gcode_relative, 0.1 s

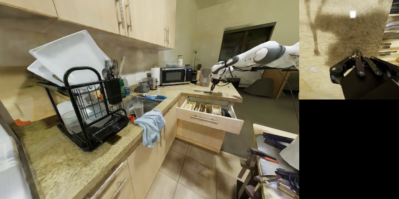R 497 -606 17, 17 5 -98, -8 100 3, 6. Camera 327 672 382, 63 -69 -36, -75 -66 -5

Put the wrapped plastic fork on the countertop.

G91 G1 X0.4 Y-0.4 Z0.2 A0.0 B0.0 C0.0 S0.0
